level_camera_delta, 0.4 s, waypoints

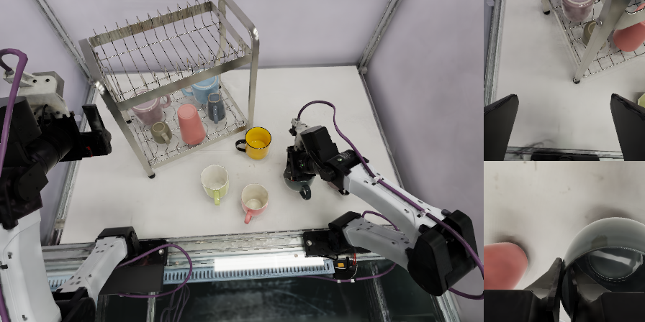R 145 764 367, -40 80 45, 91 29 29, 7. L -337 490 324, -9 52 85, 100 0 10, 90. Camera 857, 0 88 47, 100 0 0

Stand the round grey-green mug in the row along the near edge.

R500514502502499501493 L500500500500500500501
